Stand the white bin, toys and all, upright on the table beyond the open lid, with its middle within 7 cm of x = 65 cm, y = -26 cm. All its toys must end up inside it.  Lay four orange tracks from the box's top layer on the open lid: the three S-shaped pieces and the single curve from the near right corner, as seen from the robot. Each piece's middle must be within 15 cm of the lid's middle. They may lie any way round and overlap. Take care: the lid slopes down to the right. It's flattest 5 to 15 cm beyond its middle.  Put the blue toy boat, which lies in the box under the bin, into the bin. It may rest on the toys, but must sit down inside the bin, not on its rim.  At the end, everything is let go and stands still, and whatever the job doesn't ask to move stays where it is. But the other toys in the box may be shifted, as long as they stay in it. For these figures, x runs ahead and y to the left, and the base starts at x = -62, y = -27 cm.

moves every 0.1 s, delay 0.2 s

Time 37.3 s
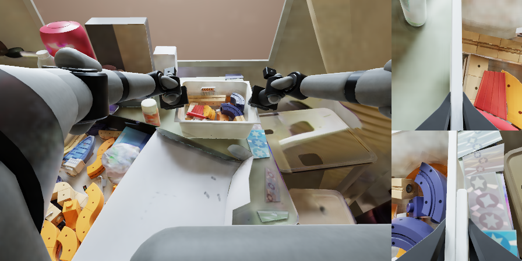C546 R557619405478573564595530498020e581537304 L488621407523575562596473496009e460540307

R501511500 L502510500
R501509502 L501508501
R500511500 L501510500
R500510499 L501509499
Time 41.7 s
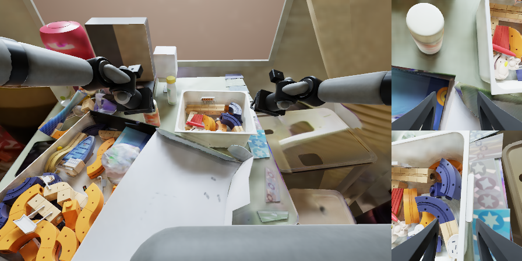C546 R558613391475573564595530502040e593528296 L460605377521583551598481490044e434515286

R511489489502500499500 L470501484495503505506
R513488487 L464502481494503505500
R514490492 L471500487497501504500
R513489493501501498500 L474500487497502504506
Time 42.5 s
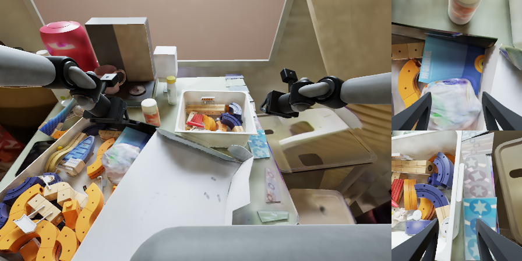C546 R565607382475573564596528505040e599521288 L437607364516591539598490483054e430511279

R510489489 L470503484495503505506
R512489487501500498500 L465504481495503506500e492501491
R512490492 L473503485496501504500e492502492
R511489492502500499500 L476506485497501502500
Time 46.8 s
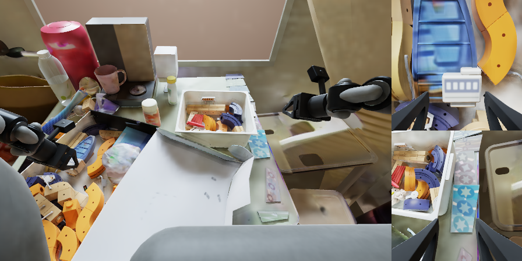C546 R575597368475571566596524510040e606509272 L398634343508596526596499472059e424524278

L504501507
L504500507
L504499507502500499495
L504499506502500499495
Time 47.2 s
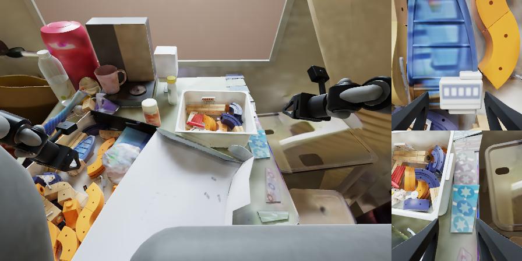C546 R575597368475571566596524510040e606509272 L398636344508596526596499472059e424525278

L504499505501500499495
L504499504501500499495
L504499504501500499495
L504499504501500499495
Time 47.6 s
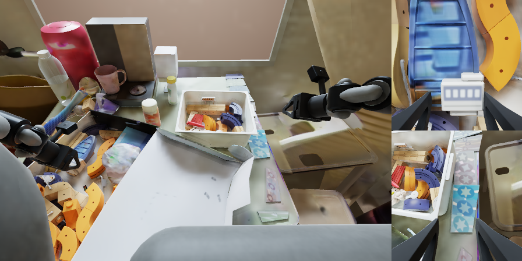C546 R575597368475571566596524510040e606509272 L398636344508596527596500472052e424525279

L503499503500500500495
L503499502500501500495
L502499502500500500495
L501499501500500500495
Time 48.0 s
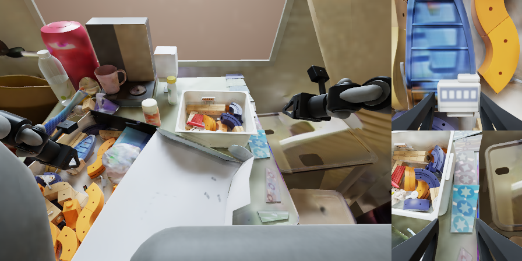C546 R575597368475571566596524510040e606509272 L399636345509596528596499472044e424526279

L500499501500500500495
L500499500500500500495
L500499500500500500495
L500499500500500500507
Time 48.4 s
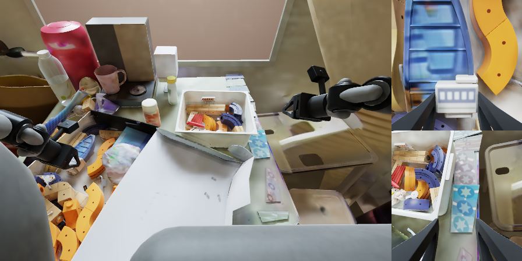C546 R575597368475571566596524510040e606509272 L399636345509596528596499471042e425526279

hold
hold
hold
L500491500500500500504
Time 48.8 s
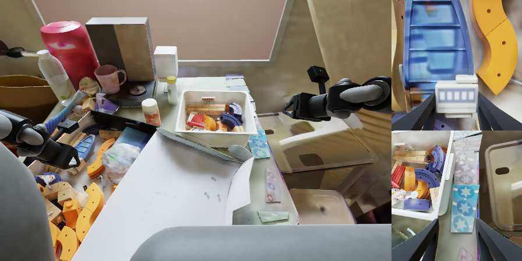C546 R575597368475571566596524510040e606509272 L399636345509596528596499471042e425525279

L500483500
L500471500
L497462501
L499457500
L503455500
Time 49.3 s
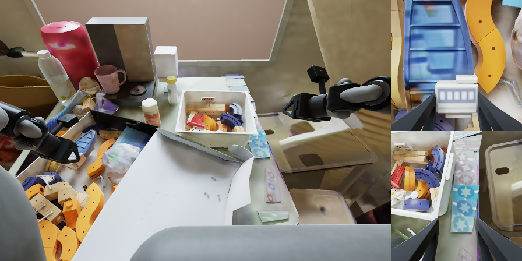C546 R575597368475571566596524510040e606509272 L401627347510595528596499471041e425520276

L506460501
L505467502
L502483498
L499495496
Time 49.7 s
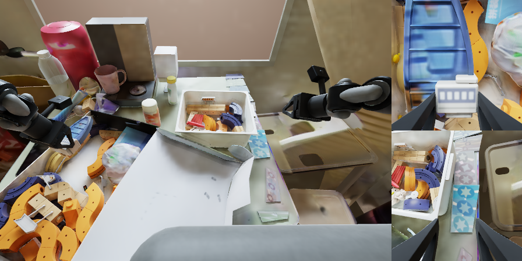C546 R575597368475571566596524510040e606509272 L403612348509595529596499471041e425512272

L498500496
L498501495
L498500495
L498500495
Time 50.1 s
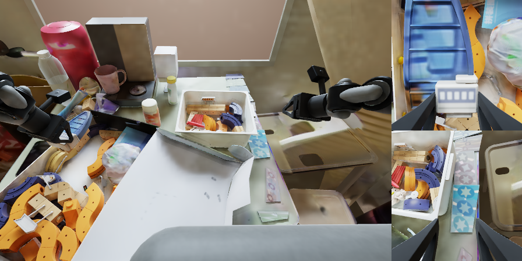C546 R575597368475571566596524510040e606509272 L403610349509595529596500471041e425511271

L499500497
hold
hold
hold
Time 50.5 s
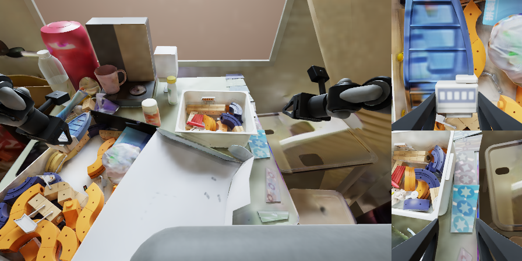C546 R575597368475571566596524510040e606509272 L403611348509595528596499471041e425510271

L513495504
L526490509
L533486515
L534484518
L534485516
L524487515
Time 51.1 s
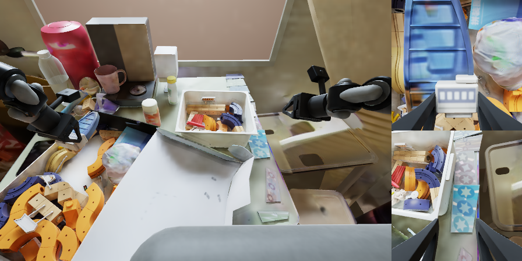C546 R575597368475571566596524510040e606509272 L412609349509596526596498472041e426509271

L525488515
L528489514
L535487517
L528488516
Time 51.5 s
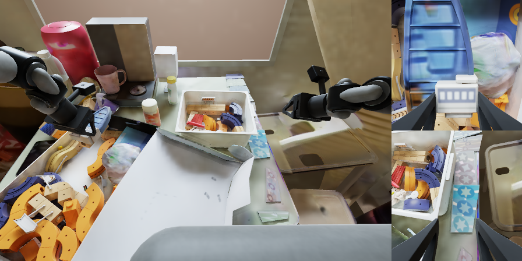C546 R575597368475571566596524510040e606509272 L423606353509596526596499472041e429508274

L526490515502502500500e502502507
L529492514e502503509
L535492516501503500500
L525497509
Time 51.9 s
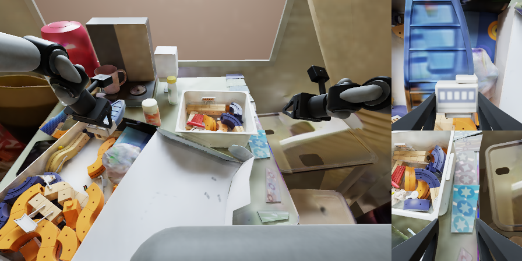C546 R575597368475571566596524510040e606509272 L435601359510596528596499470041e431507277

L527496513501503500500
L531495515502503500500
L536495516502503500500
L527496513
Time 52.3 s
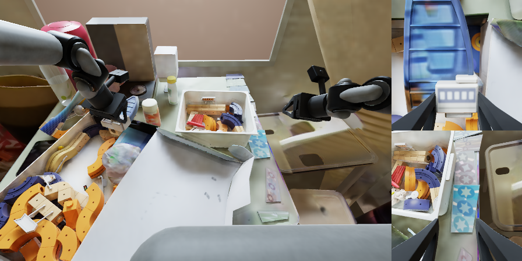C546 R575597368475571566596524510040e606509272 L446601362511596526594499466041e433508281

L526497512501502500500
L530498513501503500500
L535496517501503500500
L527496513
